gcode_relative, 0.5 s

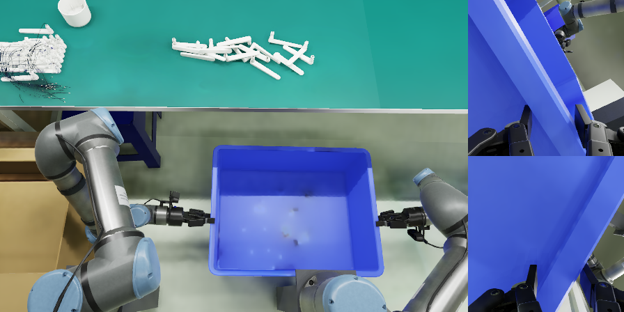R 289 -625 293, -12 99 -13, -52 5 85, 44. L 289 23 296, -2 -99 -11, -51 -9 85, 44. Camera 20 -44 1694, 36 -1 -93, 1 -100 2

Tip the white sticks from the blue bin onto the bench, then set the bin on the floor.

T1 G91 G1 X1.0 Y-0.6 Z-5.2 A0.0 B1.9 C0.4 S23.7
T2 G91 G1 X0.3 Y0.6 Z-5.5 A-0.1 B1.9 C0.4 S24.3
